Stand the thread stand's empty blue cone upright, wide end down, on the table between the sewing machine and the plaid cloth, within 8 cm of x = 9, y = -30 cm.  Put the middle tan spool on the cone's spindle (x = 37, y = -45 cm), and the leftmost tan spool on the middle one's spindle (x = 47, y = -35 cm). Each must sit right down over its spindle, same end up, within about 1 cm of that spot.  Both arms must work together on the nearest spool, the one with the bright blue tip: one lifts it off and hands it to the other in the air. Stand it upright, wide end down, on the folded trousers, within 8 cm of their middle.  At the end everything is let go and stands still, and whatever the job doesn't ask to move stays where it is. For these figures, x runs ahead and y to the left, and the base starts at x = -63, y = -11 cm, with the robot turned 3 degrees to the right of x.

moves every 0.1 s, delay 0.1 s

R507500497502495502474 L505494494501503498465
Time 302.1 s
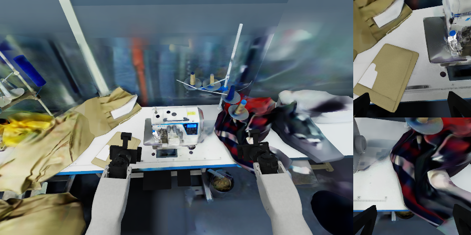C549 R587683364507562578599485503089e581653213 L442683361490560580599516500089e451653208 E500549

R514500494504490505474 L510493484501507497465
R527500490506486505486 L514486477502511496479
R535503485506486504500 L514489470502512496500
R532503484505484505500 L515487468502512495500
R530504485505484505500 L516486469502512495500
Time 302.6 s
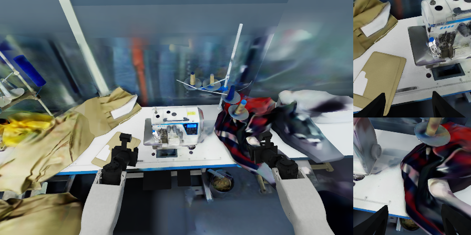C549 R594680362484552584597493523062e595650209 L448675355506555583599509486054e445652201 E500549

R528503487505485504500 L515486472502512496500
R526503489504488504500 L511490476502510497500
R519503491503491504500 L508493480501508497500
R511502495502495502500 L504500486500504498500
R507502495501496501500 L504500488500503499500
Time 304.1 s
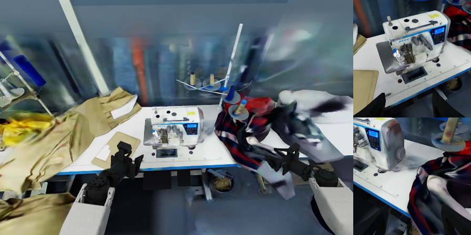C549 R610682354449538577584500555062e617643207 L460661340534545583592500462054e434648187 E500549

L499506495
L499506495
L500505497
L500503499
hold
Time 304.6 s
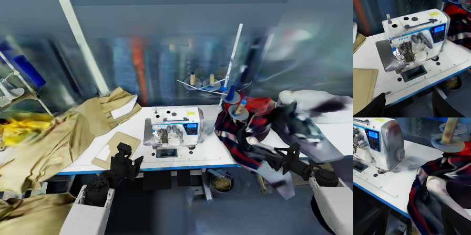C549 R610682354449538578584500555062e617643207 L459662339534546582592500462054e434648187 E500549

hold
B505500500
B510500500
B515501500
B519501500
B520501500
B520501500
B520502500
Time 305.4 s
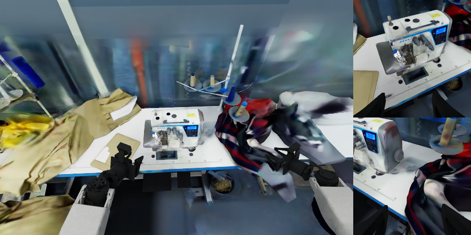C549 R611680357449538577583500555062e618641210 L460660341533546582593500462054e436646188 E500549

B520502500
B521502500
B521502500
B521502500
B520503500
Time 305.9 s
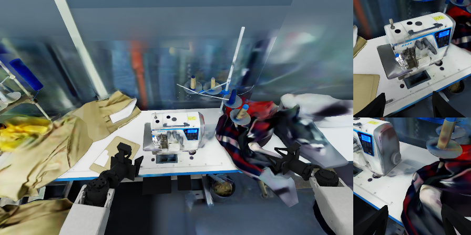C549 R610681354449538577584500555062e617642207 L459662339534546582592500462054e434647186 E500549

B520503500
B520503500
B520502500
B520502500
B520502500
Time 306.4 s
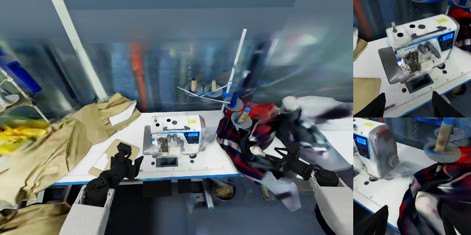C549 R613682355449538578584500555062e620644208 L462663340534546582592500462054e437649187 E500549

B520502500
B520502500
B521502500
B521502500
B521503500
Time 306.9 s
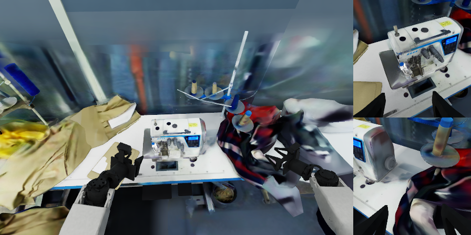C548 R609678359448538577583500556062e617639212 L459658342533546583593500463054e435644189 E500549

B520503500
B520503500
B520502500
B520502500
B520502500
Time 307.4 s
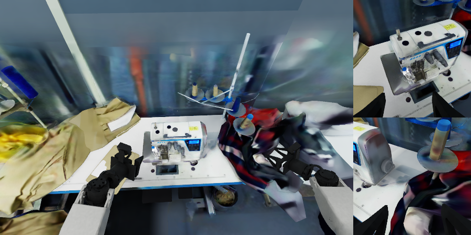C549 R611681356449538578584500555062e618643209 L461662341534546582592500462054e435647188 E500549

B520502500
B520502500
B521502500
B521502500
B521503500
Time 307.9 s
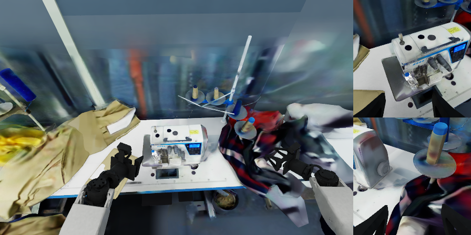C550 R611687349449538577584500555062e618648202 L460667334534546582592500462054e435653181 E500549

B520503500
B520503500
B520502500
B520502500
B520502500
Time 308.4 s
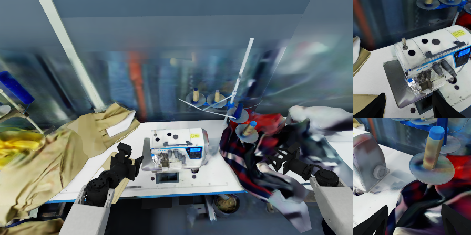C549 R612681353450538578584500554062e616642205 L461661340535546582592500460054e433647187 E500549

B520502500
B520502500
B521502500
B521502500
B521503500
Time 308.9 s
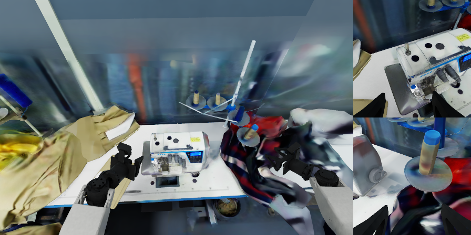C549 R609678356449538578584500555062e615639209 L458659342534546582592500461054e432644189 E500549

B521503500
B520503500
B520502500
B520502500
B520502500
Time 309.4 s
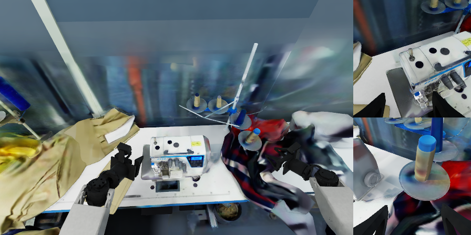C550 R613684349450538578584500554062e619645202 L462664335535546582592500461054e436650183 E500549

B520502500
B520502500
B520502500
B520502500
B521503500
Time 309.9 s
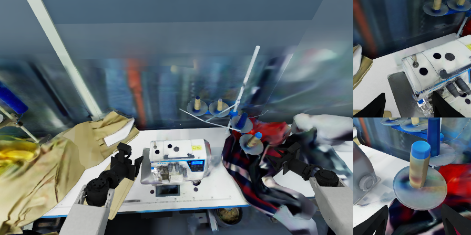C549 R611680354449538577584500555062e617641206 L460660338534546582592500462054e435646186 E500549

B516502500
B511502500
B506502500
hold
hold
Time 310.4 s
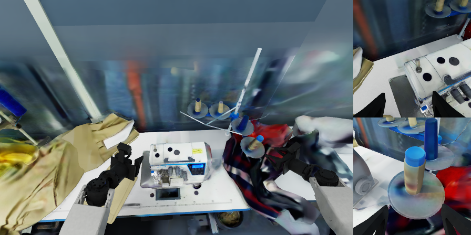C550 R612683351450537578584500554062e617644204 L461664337535546582592500461054e435649184 E500549

hold
R494508509
R488516519
R483519528500501501500
R480516531
R487509521
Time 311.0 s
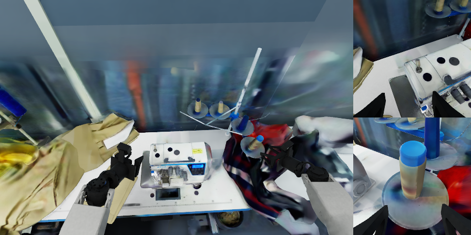C550 R608689358450538578584501554062e615645211 L461664337535546582592500461054e435649184 E500549

R489507519
R489509521
R488512522
R486506523
R490502514501500500462
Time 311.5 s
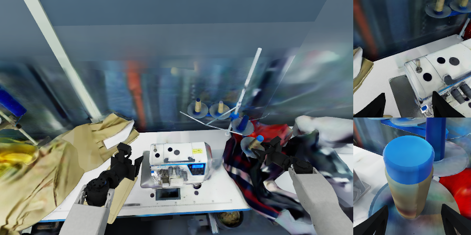C550 R603695367450538578585501553062e610647220 L461664337535546582592500461054e435649184 E500549

R496500507501500500462
R500500501500500500476
R500502499500500500491
R500502499500500500491
R500502500500500500491
R502487498 L505499498500503500500
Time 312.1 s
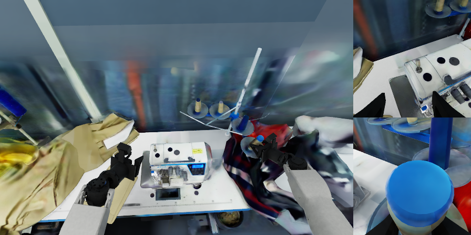C550 R600694370450536578584501554034e608647224 L461664337535546582592500461054e434649184 E500549

R503472496 L509498496500505500500
R503470496 L508498496500504500500
R505468496 L510498495500504500500
R503465495 L513497494500505500500
R503462494 L515498493500506500500
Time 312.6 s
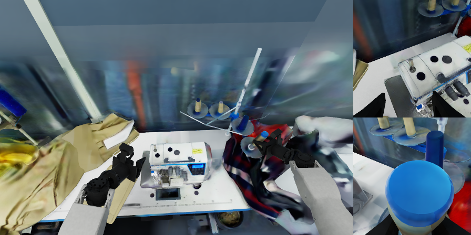C550 R601682369450537579585501553034e611646220 L464663335540546579589500455054e432648184 E500549

R502472496 L509499495500504500500
R500480485500498499490 L510498495501504500500
R496483472499496499490 L514498493501506499500
R495485465499495499490 L518498492500507499500
R496492463499495499490 L515498493500506500500
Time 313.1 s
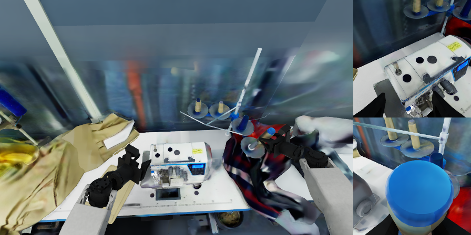C550 R601670362448537577583500556034e615645213 L471662332548545575585499447054e429648184 E500549

R493498462499495499490 L514496494501506500500
R491503460499494499490 L515496494501506500500
R493504471499496500490 L510497496501504500500
R489503474499496500490 L511497496500505500500
R482500473500495499490 L513497494500505500500
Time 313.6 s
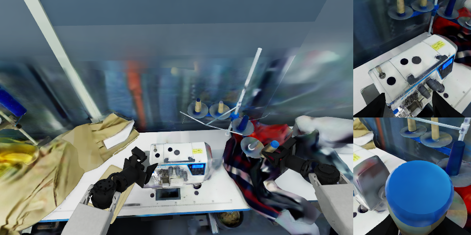C550 R598671345443540571578501562034e619643198 L478661329555545571579499439054e427647184 E500549

R476498470501494499490 L515496494501506500500
R483502477500496499490 L510497496501504500500
R479504482499494499490 L510497497501504501500
R470502486499492499490 L512496496501505500500
R462499487500490499490 L516495494501507500500
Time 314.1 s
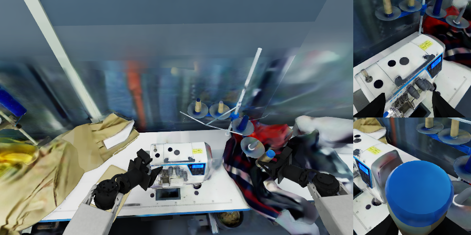C550 R589671335438542566573500568034e620642190 L484661326561545565574498433054e424646185 E500549

R474499491500493499490 L510496497501504500500
R475499494500494499490 L510495498501504500500
R470500494500494498490 L513495496501505500500
R463499494500493499490 L516495494501507500500
R472497496500495500490 L510496497501505500500
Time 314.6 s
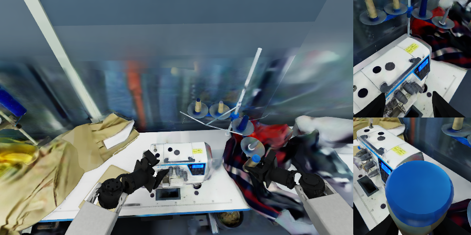C550 R573673330431544557564499577034e620641191 L491660323567544559567497426054e422646187 E500549

R475497498500495499490 L509497498501504501500
R470498497500494499490 L512497497501505501500
R461498495501493499490 L515496494501506500500
R472498496501495500490 L509495497502504500500
R473498497500495500490 L509496498501504500500
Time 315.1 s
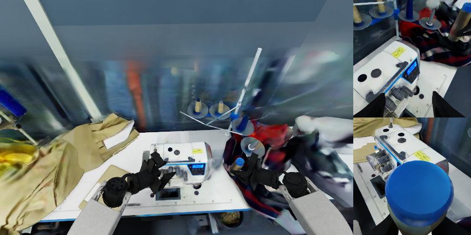C550 R558674327426546550555499583034e618643193 L496658320573543554560497420054e421645189 E500549

R469499497500494499490 L513497496501506500500
R462498496500493499490 L515496495501506500500
R472496497500495500490 L509497498501504501500
R473497497500495500490 L509498497501504501500
R469499496501494499490 L512497496501505500500
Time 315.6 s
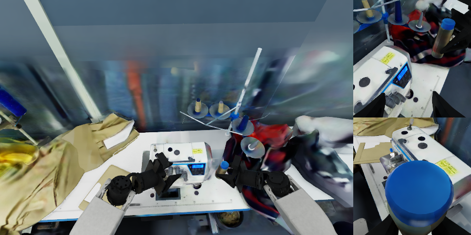C550 R544675324423548542547499588034e616644197 L502657318577542548553498415054e419645192 E500549

R463498496501493499490 L514496495501506500500
R472497497500495500490 L510496498501504500500
R478497499500496500490 L507497499501503501500
R481498500500497500490 L507498498501503501500
R481497499500497500490 L508499497501504500500
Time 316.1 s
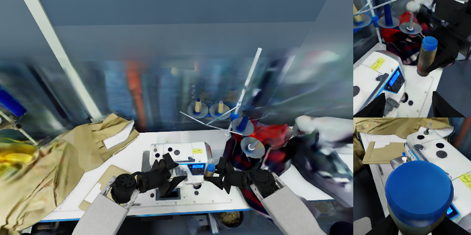C550 R531676321420549535539499592034e613646201 L507656315581542542547498412054e419645195 E500549

R482497498500497500490 L506498499501503500500
R486498499 L505498500
R490498500501498500490 L504498500501501501500
R491498500 L504499499
R491498500500498500490 L503499500501502500500
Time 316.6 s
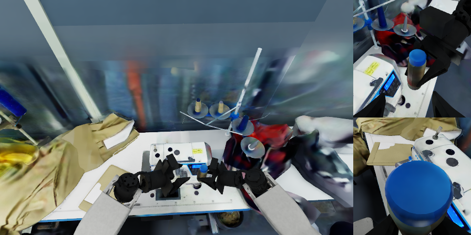C550 R524676320419550532536499593034e611647203 L510655314582541539543499410054e418646196 E500549

R491498500 L503499500
R491498500500498500490 L503499500
R493498501 L502499500
R496499501
R498498501
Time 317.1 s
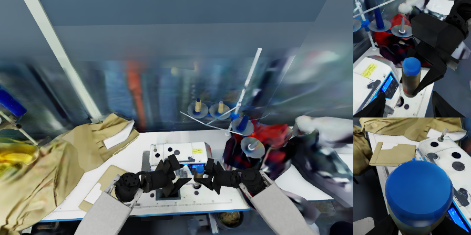C550 R521676320419550530534499594034e610648204 L511654314583541537541499409054e419646197 E500549

R499498501
R499498501
R499498500
R499498500
hold
L510506504
L520512508
L527515512
L529513514
L525511513
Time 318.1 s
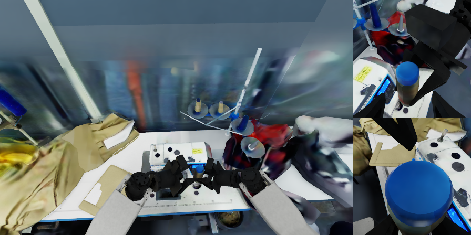C550 R521676320419550530534499594034e610648205 L519660316583542537541499409054e423648200 E500549

L521509511
L511505507500500500467
L504501504500500500467
L500500501500500500480
L500500500500500499492
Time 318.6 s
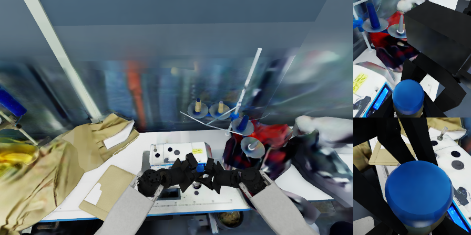C550 R522677320419551530534499594034e610648205 L525663320583542537541499409030e429650204 E500549

L500500500500500499491
L501499500500500500491
R499500500500500500522
R499500500500500500522
R500500500500500500516
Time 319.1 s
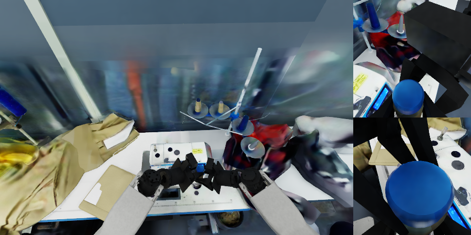C550 R521677320419551529534499594046e610648205 L525663320583542537541500409030e429650204 E500549

hold
hold
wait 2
R513499498500502500500 L485502498500498500490
R526498496500504500500 L470504497500496500490
R524499495500504499500 L471504497500496500490
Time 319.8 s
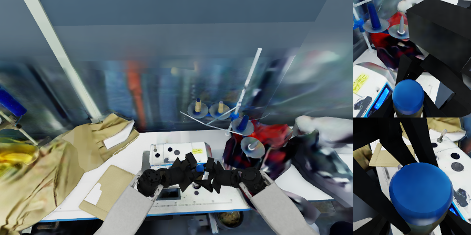C550 R523675320419549531535499594054e610647204 L523662321582541539542500409030e428650204 E500549

R526505491499504498500 L471510492499496501490
R528502491499504499500 L470508491499496500490
R534500491499506500500 L463508491499495500490
R523502493499503499500 L474507494499497501490
R522502494499503499500 L475507494499497501490
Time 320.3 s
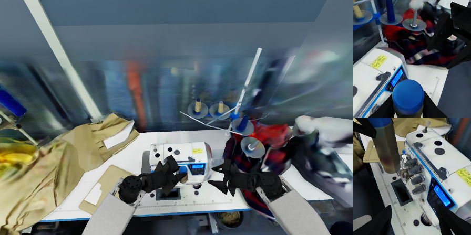C550 R537674319422551537543499590054e616644196 L507665319579542545550500413030e422647195 E500549

R526500495500504499500 L472506493500496499490
R535497497500505499500 L463506494500495499490
R522503495499503499500 L475509493499497501490
R520503498499504499500 L477510494499498501490
R523499502500506499500 L471510497499497500490
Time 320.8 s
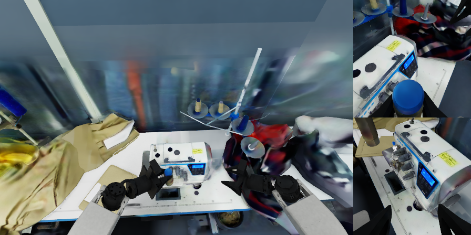C550 R550673318426552542548498587054e621641191 L494667318576542550555500417030e417643188 E500549

R531498504500509499500 L462511500499495500490
R519501501499505500500 L474510499499496501490
R517502501498506500500 L478513498499496501490
R523500507499509499500 L474514500499494500490
R532499511499512498500 L465515503500492500490
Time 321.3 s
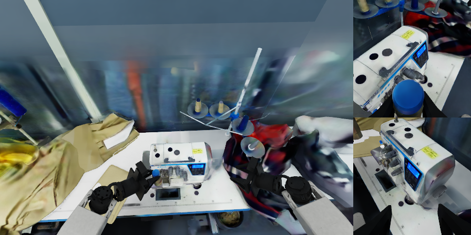C550 R560671321431552551558497581054e621640188 L481670319572542556561501421030e414641184 E500549

R518500505499507499500 L476512502499495500490
R516500505499506500500 L481513502499495499490
R522499510499508500500 L476515506499492499490
R531498514499511499500 L469517510500490500490
R520499509500507499500 L478514504499494500490
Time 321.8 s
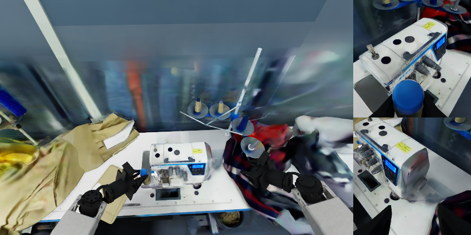C550 R572669327441553561570496571054e620640186 L468676323564541564570501429030e415641181 E500549

R516501509499507499500 L482513505499495500490
R520501514499509499500 L477515509500493499490
R527499518499511499500 L470518513500491499490
R519497513500507500500 L479514508500494500490
R514498515500507500500 L482512508500495500490
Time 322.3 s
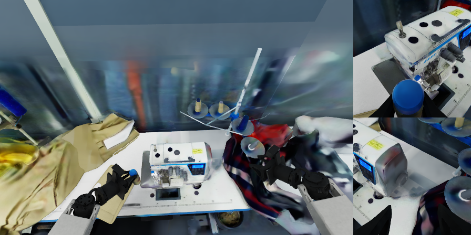C550 R583668333452555568580495560054e617642188 L455685326556543571579499438030e417642181 E500549

R516501519500510499500 L477512512501493500490
R519500524500512499500 L469517516500491500490
R510499515500507500500 L480512509500494500490
R510499519500507499500 L482511509500494499490
R512502525499510499500 L477514512501492499490
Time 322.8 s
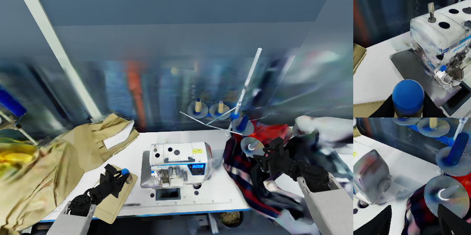C550 R590667341462555575587494548054e613645193 L445692330548543576585500447030e420644183 E500549

R514501532500512499500 L470519515500490500490
R506498521501507500500 L481513509500494500490
R502500522500507500500 L485514508500494500490
R503504529499510499500 L481520510501492500490
R503506534499511499500 L478525512500491500490
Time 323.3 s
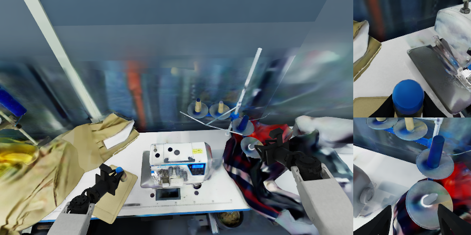C550 R596668353476556580594493533054e606649202 L435699336538542582591500458030e423646187 E500549

R497500536501509500500 L482529509500495499490
R499501535500510499500 L486531509
R499503536500511499500 L486533510
R496502522500506500500 L492520506
R495501520500505501500 L498518504
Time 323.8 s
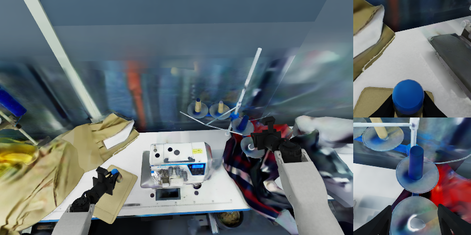C550 R596669370492556583598491516054e594652217 L425714340532542585594499465030e426649195 E500549

R499504520499507500500 L501520503
R502506521499508499500 L500526502
R496500521500505500500 L500521502
R498500516500504500500 L499515503
R499501511500503500500 L499510503
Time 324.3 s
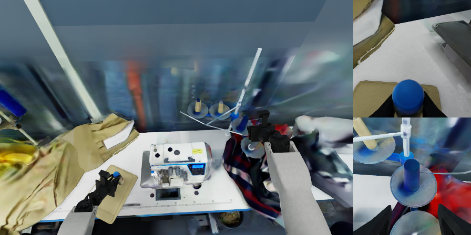C550 R596670379501556583599490506054e587653226 L425724341532542585594499465030e428650200 E500549

R499503508 L500508501
R500503507 L501508500
R501501508 L501507500
R500500508 L501508500
R500500508 L501507500
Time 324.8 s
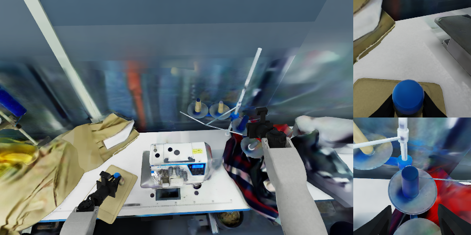C550 R596670383502556583599491504054e585652230 L424728341532542585594499465030e429650203 E500549

R500501507 L501507500
R500502505 L501505500
R499501502 L501503500
L501502499
L501502498
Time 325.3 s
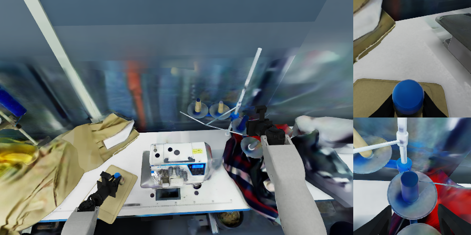C550 R596670385502556583599491504054e585651233 L424729342532540586594500465030e430650205 E500549

L502502498
R500502500 L501502498
L501502499
L501502499
L501501499
L501501499
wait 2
R499508510 L501501500499500500527
R498516521 L500501499499500500527
R497520528 L500500500500500500519
R497517530 L498498501
R499514528 L498498501
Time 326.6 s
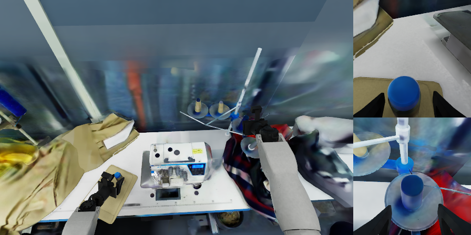C550 R595678393502557582599490504054e583650239 L425730341533542585593499464055e430650205 E500549

R499513525 L498499501
R499507515500500500467
R499501506500500500467
R500498501500500500480
R500499500500500500488
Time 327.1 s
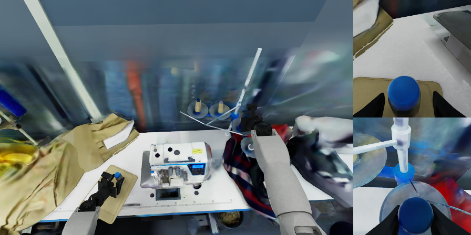C550 R595682401502557582599490504034e582647248 L425730341533542585593499464055e430650204 E500549

R500500500500500500488
R500500500500500500488
R499481498 L497489492
R497463496 L495478485
R496445495 L492465478
R495440493 L488466469
R497456482 L488470470
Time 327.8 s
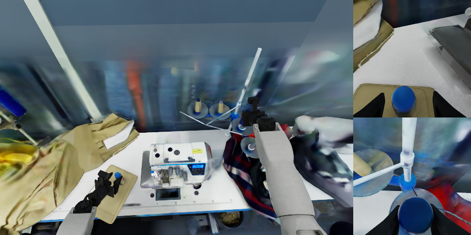C550 R592667399502557582599490504034e582648246 L424719338533540585593499464055e428649197 E500549

R501476470 L492474475
R504495462 L494476480
R504508458496500501490 L496481485
R502507459 L496486489
R503505460 L497488491
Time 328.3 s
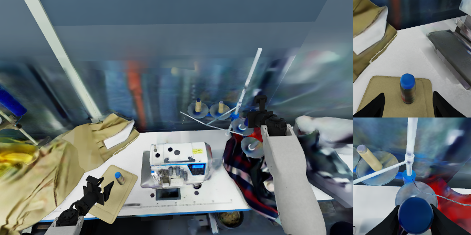C550 R592657385502557582599491504034e583651235 L421707328533541585593500464055e423645182 E500549

R503505471 L498491493
R503508470 L498497495
R503506466498500501490 L499500498
R503502462
R502507470
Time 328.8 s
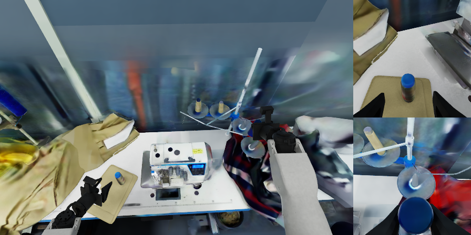C550 R593658370502557582600491504034e584654220 L420705326533541585593500464055e422644180 E500549

R500509469
R500508466499499501490
R501506462499500501490
R501510470
R496514472498500501490
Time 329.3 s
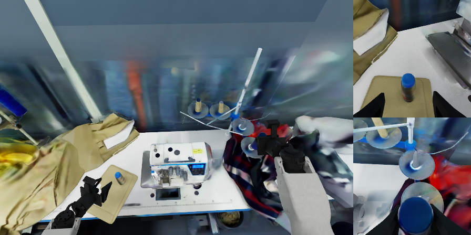C550 R593661354501559581600492504034e584654205 L420705326533541585593500464055e422644180 E500549

R492515471
R490517468499500502490
R493519473
R489521479e497497477
R485523482499500501490e495497479
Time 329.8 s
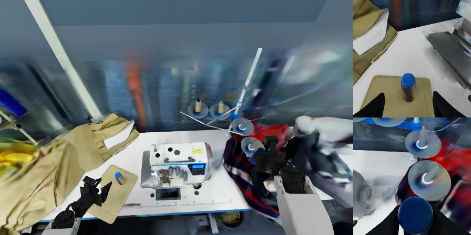C550 R590669341501561579600493504034e582653191 L420705326533541585593500464055e422644180 E500549

R479526481498499502490
R486523484
R485524489
R482527493499500501490
R477532492
